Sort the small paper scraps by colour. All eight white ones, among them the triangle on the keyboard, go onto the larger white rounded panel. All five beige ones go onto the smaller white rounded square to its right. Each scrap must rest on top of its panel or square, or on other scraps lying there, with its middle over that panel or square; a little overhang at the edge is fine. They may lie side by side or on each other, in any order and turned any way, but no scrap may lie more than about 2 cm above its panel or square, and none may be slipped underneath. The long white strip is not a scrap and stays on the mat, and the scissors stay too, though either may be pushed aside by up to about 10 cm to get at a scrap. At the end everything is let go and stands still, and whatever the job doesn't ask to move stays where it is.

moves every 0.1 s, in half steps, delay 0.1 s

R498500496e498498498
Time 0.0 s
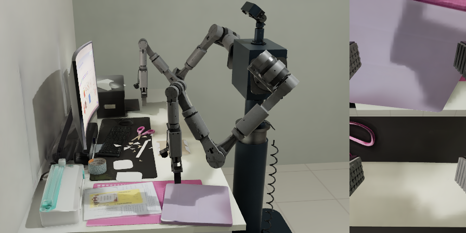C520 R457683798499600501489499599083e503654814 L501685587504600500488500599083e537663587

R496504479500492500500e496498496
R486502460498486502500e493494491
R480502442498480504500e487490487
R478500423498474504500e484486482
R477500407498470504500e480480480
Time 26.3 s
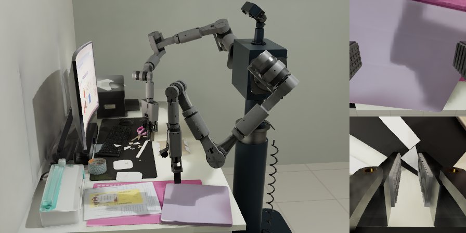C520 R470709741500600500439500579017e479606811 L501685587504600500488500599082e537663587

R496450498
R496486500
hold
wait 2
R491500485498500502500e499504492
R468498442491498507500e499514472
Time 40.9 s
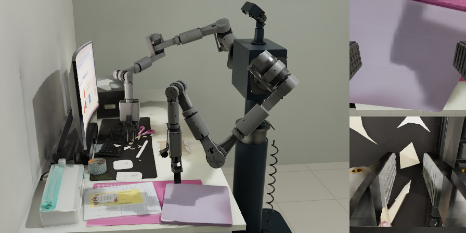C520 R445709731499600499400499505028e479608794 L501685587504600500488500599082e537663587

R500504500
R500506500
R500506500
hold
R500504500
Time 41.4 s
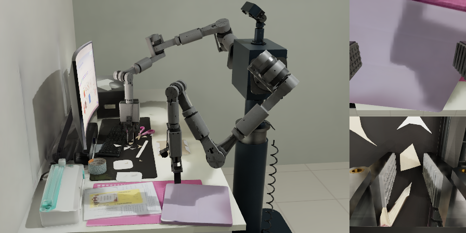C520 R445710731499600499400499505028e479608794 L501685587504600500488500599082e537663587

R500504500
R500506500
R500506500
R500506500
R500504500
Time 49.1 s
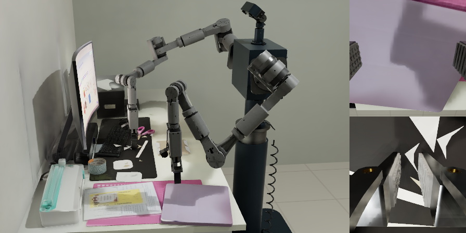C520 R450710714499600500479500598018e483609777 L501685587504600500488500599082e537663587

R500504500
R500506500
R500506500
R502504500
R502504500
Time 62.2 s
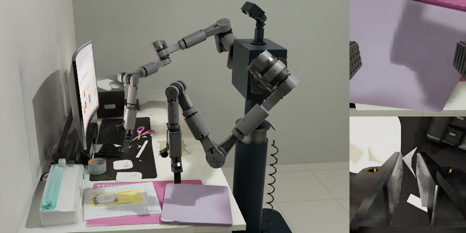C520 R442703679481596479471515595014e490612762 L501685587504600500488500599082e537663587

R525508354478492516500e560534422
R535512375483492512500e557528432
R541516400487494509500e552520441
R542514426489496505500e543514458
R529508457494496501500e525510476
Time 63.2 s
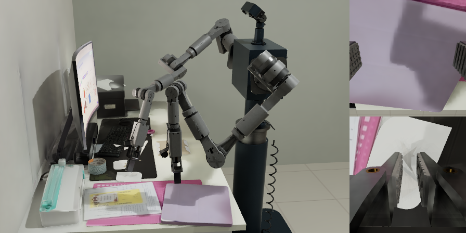C520 R451706647473589463463526589014e505620743 L501685587504600500488500599082e537663587

hold
R500500500500500500517
R500498500500500500517
R500464500500500500513
R500430500
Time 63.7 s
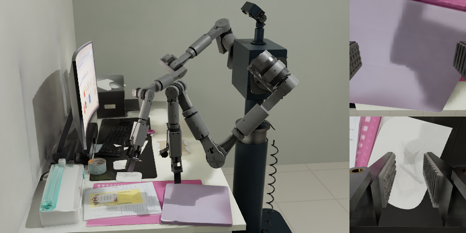C520 R451704647473589463463526589030e504619743 L501685587504600500488500599082e537663587

R496416500
R496418500
R496452500
R496484500e492484503
Re494488503
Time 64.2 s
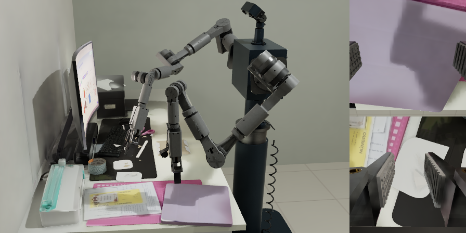C520 R451689646474589463462526589030e501615746 L501685587504600500488500599082e537663587

hold
hold
hold
hold
R497504510e495500506
R491514533504498496500e484500520
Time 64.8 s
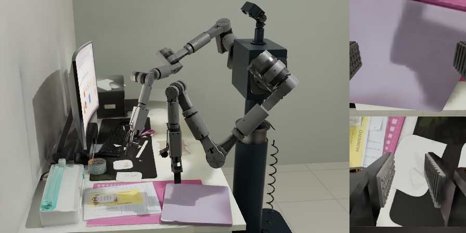C520 R451688647473589463462526589030e498614748 L501685587504600500488500599082e537663587

R479528568511496493500e472498537
R474540600515494490500e460498556
R473548628517492488500e452498575
R475550648518492484500e451496589
R481550661518494480500e452492594
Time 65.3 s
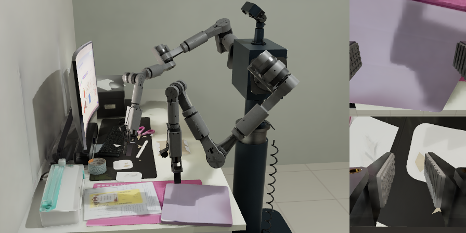C520 R446699674486595473459519589030e490613762 L501685587504600500488500599082e537663587

R491544662516496480500e458490594
R500538653514496479500e466488591
R504530633512496481500e476488576
R505518605510498485500e484490559
R506510563505498490500e490494535
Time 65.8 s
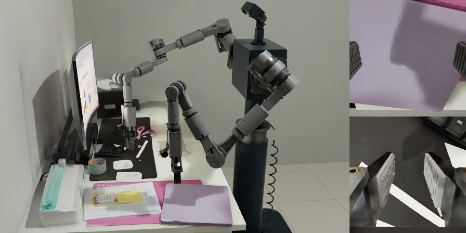C520 R446708710504599484458516589030e482611781 L501685587504600500488500599082e537663587

R502504524e497496514
R500502504
hold
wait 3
R498500500
R496500500
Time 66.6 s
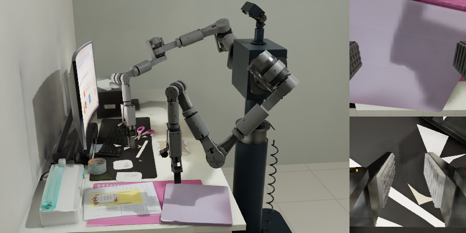C520 R447708713506599485458516589030e481611784 L501685587504600500488500599082e537663587

R496500498
R496500498
R496500498
R496500498
R494500495
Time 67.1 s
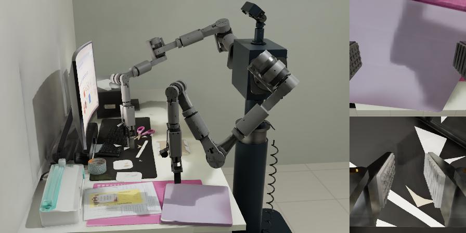C520 R446709713506599485458516589030e481611783 L501685587504600500488500599082e537663587

R496500496
R496500498
R496502498
R494502497
R494500497
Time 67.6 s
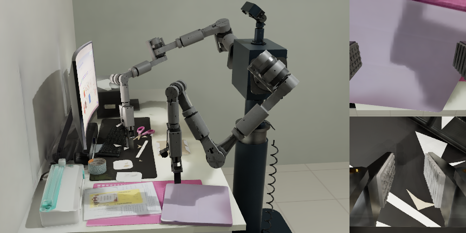C520 R445709712507599485458516589030e482611782 L501685587504600500488500599082e537663587

R496500498
R496500496
R496500498
R494500497
R496500498
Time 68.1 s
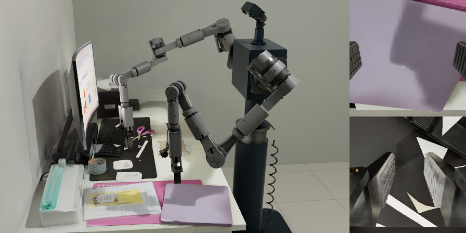C520 R444709712507599485458516589030e482610780 L501685587504600500488500599082e537663587

R498502498
R500504500
R500504500
R500504500
R500504500
R500506500
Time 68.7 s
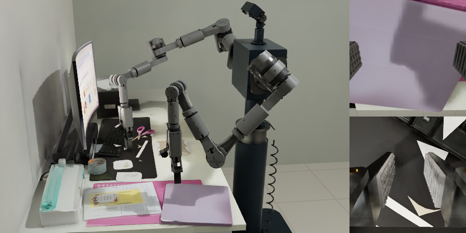C520 R444710711506599485458516589030e482611779 L501685587504600500488500599082e537663587

R500506500
R500506500
R500500500
R500500500
R500500502
R500498502
hold
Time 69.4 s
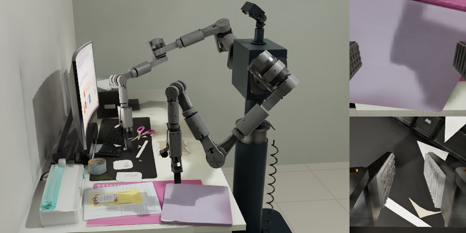C520 R443710711506599485458516589030e483611779 L501685587504600500488500599082e537663587

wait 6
R509500491
R518500484
R518500486
R518500484
R520500482
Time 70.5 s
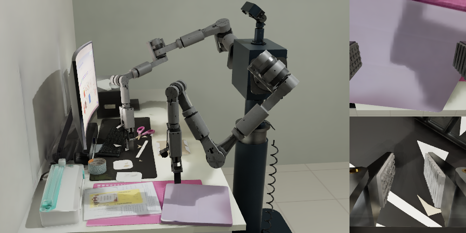C520 R446710708506599485458516589030e483611778 L501685587504600500488500599082e537663587

R518502484
R509500491
hold
R500452500
R500404500
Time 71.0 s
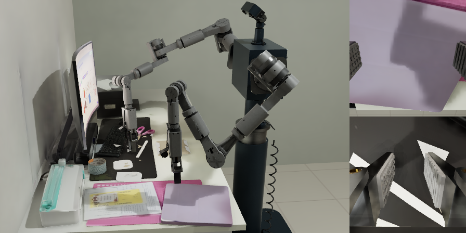C520 R451708706507599486458516589030e483610778 L501685587504600500488500599082e537663587

R494432497
R494478499
hold
hold
hold
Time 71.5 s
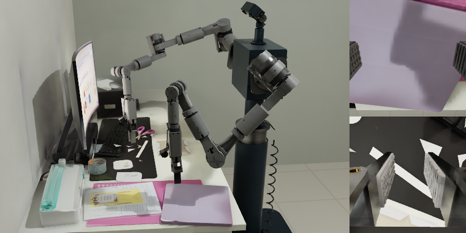C520 R449698706506599485458516589030e481605780 L501685587504600500488500599082e537663587

R498506502502496502500e500502496
R493520507505482507500e506504484
R489534513509464509500e509506473
R488540517513456511500e512508463
R488540519515456510500e514510463
R490532517513460507500e514508465
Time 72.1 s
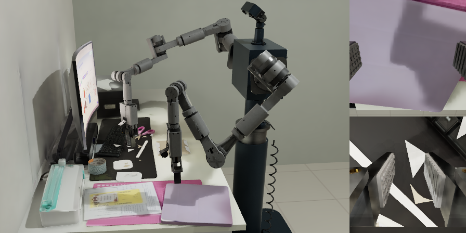C520 R446707710501600496431504572030e483607775 L501685587504600500488500599082e537663587

R495520510508474505500e508504479
R498508504504490502500e503502492
hold
hold
hold
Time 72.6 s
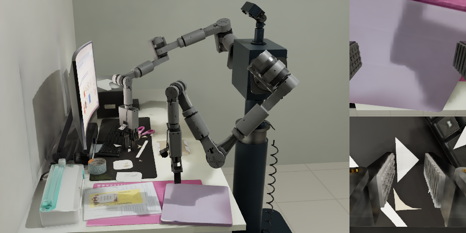C520 R445710712499600500423499564030e484608771 L501685587504600500488500599082e537663587

hold
R500502498
hold
R500504498
R500506498
R500506498
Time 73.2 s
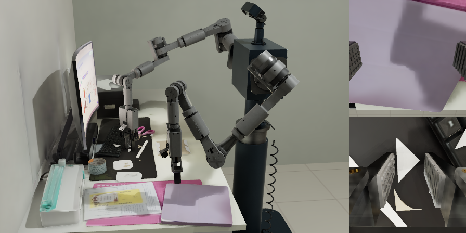C520 R445710711499600500423499564030e484608771 L501685587504600500488500599082e537663587

R500504498
R500504500
R502506500
R500506498
R500506500
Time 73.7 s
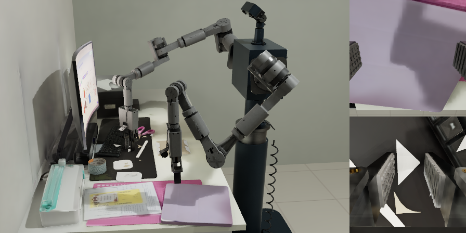C520 R445711711499600500423499564030e485608770 L501685587504600500488500599082e537663587

R500504500
R500500500
hold
hold
hold
hold
R500502500
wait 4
R500500498500500500494
R500500500500500500494
R500500500500500500495
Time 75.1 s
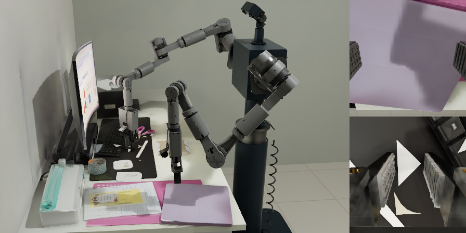C520 R445711711499600500423500564024e485609770 L501685587504600500488500599082e537663587

hold
hold
hold
R500464500
R500430500
R496416500
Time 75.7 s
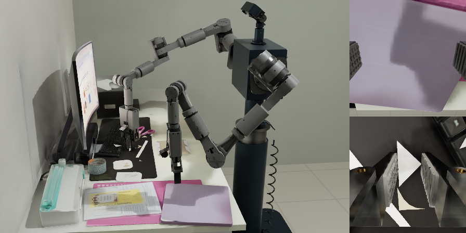C520 R446708711499600500423499564023e484607771 L501685587504600500488500599082e537663587

R496416500
R496450500
R496484500
hold
hold
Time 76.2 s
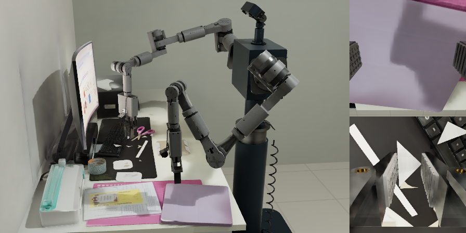C520 R445694710499600499423499564023e483601772 L501685587504600500488500599082e537663587

hold
R499502488498502502500e503504494
R497510453493508507500e510516479
R495518413487514511500e520530458
R501524377481520512500e530542441
R509526358475526511500e541548432
R520526347471528511500e550550429
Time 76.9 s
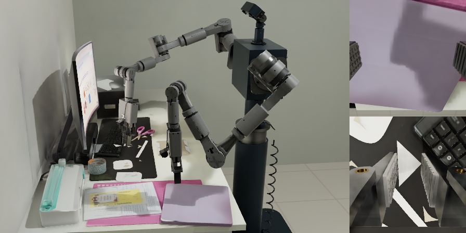C520 R443698687487598487435501576023e488607762 L501685587504600500488500599082e537663587

R532526348471530509500e556550425
R542526362474530503500e562546426
R549524378476528500500e563538432
R551520399478524498500e556530445
R544516426484516496500e542522460
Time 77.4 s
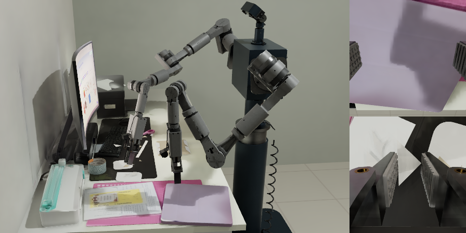C520 R452704653476592469457519588023e501618746 L501685587504600500488500599082e537663587

R528512459490510497500e527512475
R514506483e511504491
R502502496
hold
hold
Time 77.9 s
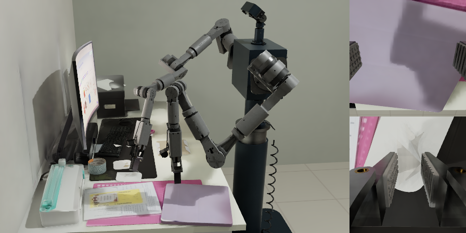C520 R455706648476591466462523589023e506620742 L501685587504600500488500599082e537663587

hold
hold
R500498500502498500507
R500498500502498500507
R498450500500500500506
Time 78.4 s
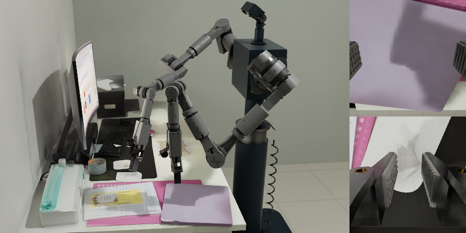C520 R455706649476591467461522589028e505619742 L501685587504600500488500599082e537663587

R500406500
R496432498
R494480499
hold
hold
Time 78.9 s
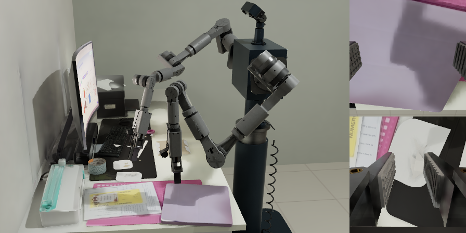C520 R455693648476591466461523589029e503617744 L501685587504600500488500599082e537663587

hold
hold
hold
hold
hold
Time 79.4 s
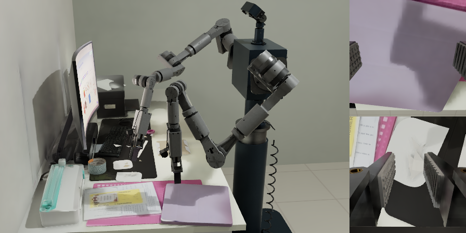C520 R455694648476591466461523589029e501617745 L501685587504600500488500599082e537663587

hold
R497502510500502500500e495502508
R484510535502508496500e482500522
R469518569507514491500e468494539
R457526608511522487500e454488558
R454530636514528485500e444484575
R453532660516532482500e443480587
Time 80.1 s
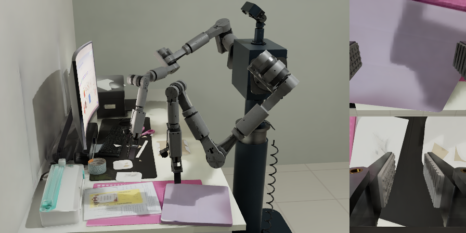C520 R449699668482595476478520595029e494615756 L501685587504600500488500599082e537663587

R460532675518534480500e447474589
R471530680520534480500e453472590
R480524675520534480500e461470584
R488516656518532484500e470472575
R493508622515524488500e480478558
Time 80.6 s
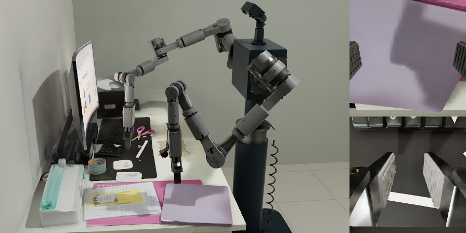C520 R443706712496600495511505599029e483609776 L501685587504600500488500599082e537663587

R498504574509514493500e489488533
R499502528504506498500e497494514
R499500506
hold
hold
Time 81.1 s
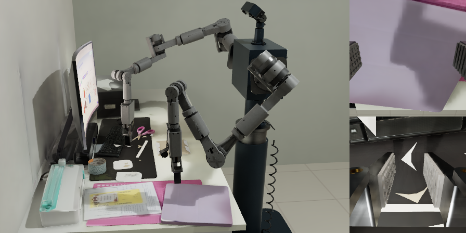C520 R443707722499600500517500598029e481606782 L501685587504600500488500599082e537663587

hold
R500502500500500500495
R500504500500500500495
R500506500
R500506500
R502506500
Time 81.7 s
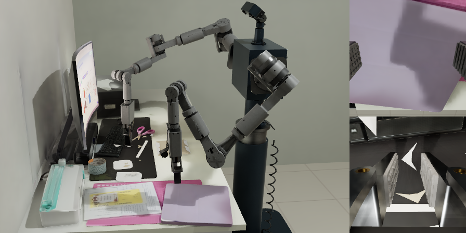C520 R443707722499600500517500599023e481607782 L501685587504600500488500599082e537663587

R502504500
R500504500
R500506500500498500500
R502506500
R500504500
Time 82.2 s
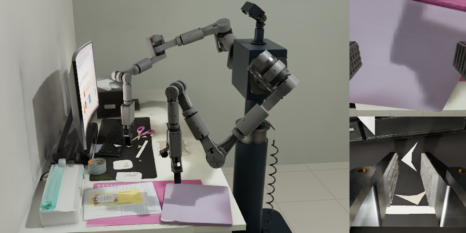C520 R443708722499600500516500599023e481607782 L501685587504600500488500599082e537663587

R500504500
R500506500
R500506500
R500506500
R502504500500498500500
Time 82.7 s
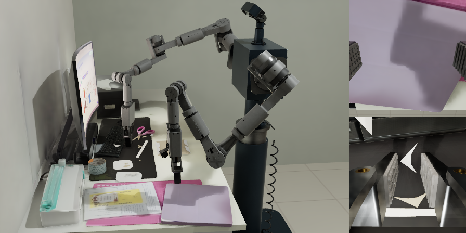C520 R443709722499600500516500599023e481608782 L501685587504600500488500599082e537663587

R502504500
R500504500
R500504500
R500506500
R500506500
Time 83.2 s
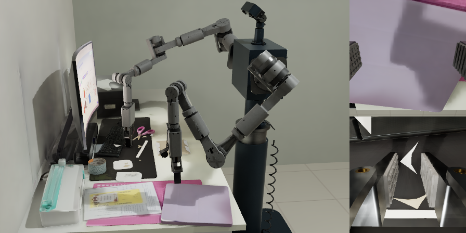C520 R443710722499600500516500599023e481608782 L501685587504600500488500599082e537663587

R500506500
R500506500
R500506500
R500500500
R500500500
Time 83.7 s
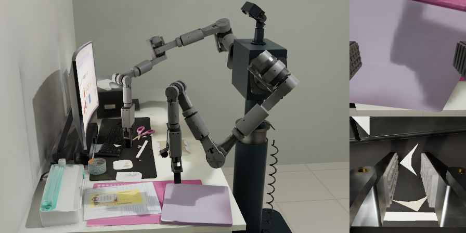C520 R443711722499600500515500599023e481609781 L501685587504600500488500599082e537663587

R500500500
R500498500
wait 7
R500500500500500500495
R500500500500500500495
hold
hold
hold
hold
R502464500
R502428500
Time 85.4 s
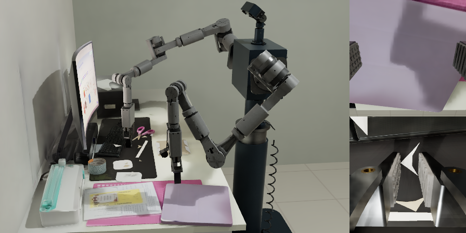C520 R444710722499600501515500599018e481608782 L501685587504600500488500599082e537663587

R496450500
R496484500
hold
hold
hold
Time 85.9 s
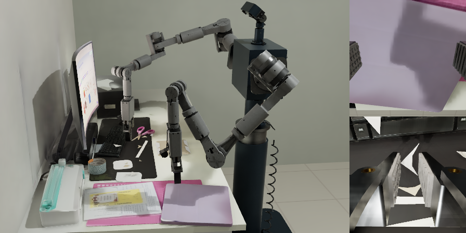C520 R443702722498600500515500599018e480604783 L501685587504600500488500599082e537663587

hold
R495502485498500502500e503504492
R486504444491498507500e509514473
R481504393484498514500e517524448
R481502351478496520500e528532426
R490500324474496521500e540538410
R505500316472496519500e550540401
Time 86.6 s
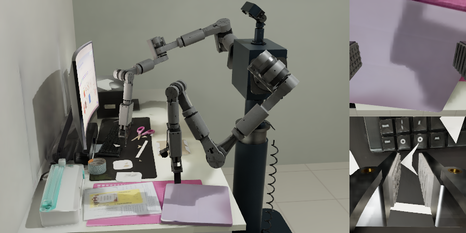C520 R437702693483597485512517598018e486610769 L501685587504600500488500599082e537663587

R525504320474498515500e561538400
R539506335477498512500e566532402
R555510355481496508500e567526414
R559512381485496507500e562520428
R555510411490496503500e548512449
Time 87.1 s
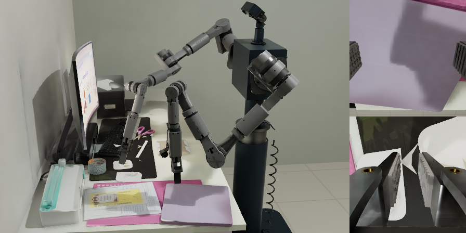C520 R446704653473590466506537593018e500618748 L501685587504600500488500599082e537663587

R535508449494498501500e529506471
R518504480e511504489
R504502498
hold
hold
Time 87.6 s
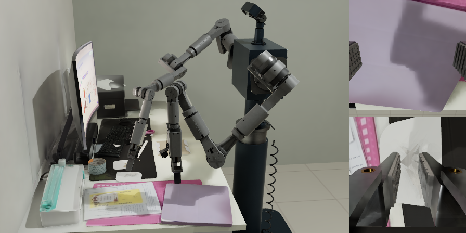C520 R451705646473589463505540592018e505619742 L501685587504600500488500599082e537663587

hold
R500498500500500500511
R500498500500500500511
R500458500500500500509
R500420500
